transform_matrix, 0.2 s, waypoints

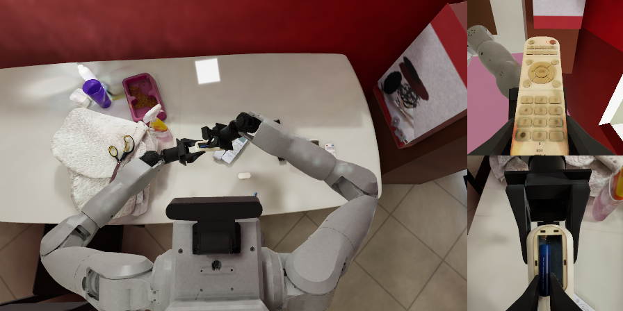R 466 44 269, -10 67 -73, 99 15 0, 9. L 465 80 250, 17 -96 21, 98 18 0, 44. Camera 79 -27 1302, 31 -2 -95, -2 -100 1
right matrix: -0.113 0.988 -0.103 0.466 0.723 0.153 0.674 0.044 0.681 0.001 -0.732 0.269; gripper: 0.009
left matrix: 0.043 0.984 0.173 0.465 -0.210 0.178 -0.961 0.080 -0.977 0.005 0.214 0.250; gripper: 0.044

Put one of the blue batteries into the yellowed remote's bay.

right matrix: -0.120 0.987 -0.104 0.468 0.721 0.159 0.674 0.044 0.682 0.006 -0.731 0.272; gripper: 0.000
left matrix: 0.039 0.985 0.170 0.465 -0.212 0.174 -0.962 0.079 -0.976 0.001 0.216 0.253; gripper: 0.000
